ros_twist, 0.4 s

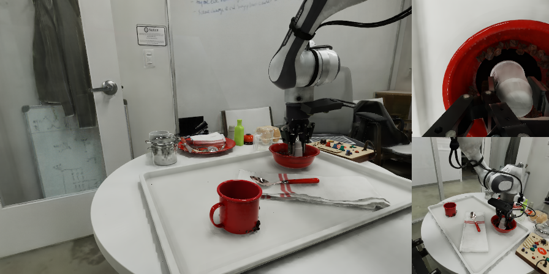R 633 -132 57, -2 -3 -100, 7 100 -3, 38. Camera 129 483 311, 85 -46 -26, -48 -88 -3

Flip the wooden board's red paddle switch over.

twist: {linear: {x: 0.001, y: -0.001, z: -0.001}, angular: {x: 0.00, y: 0.00, z: 0.01}}
gripper: {position: 0.062}
